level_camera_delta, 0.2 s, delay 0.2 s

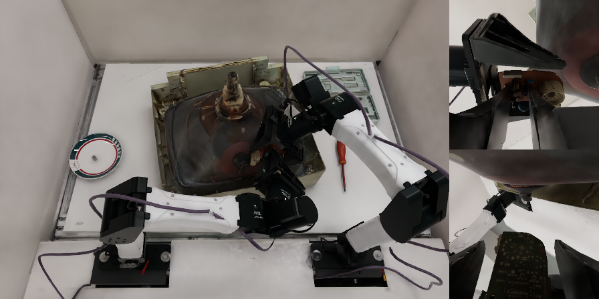R 92 723 385, -69 73 -3, 71 67 -22, 79. L 115 701 363, 26 30 92, -64 76 -7, 24. Camera 964, -1 87 48, 100 1 0

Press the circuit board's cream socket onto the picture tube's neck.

R500500500500500500431 L500500500500500500476
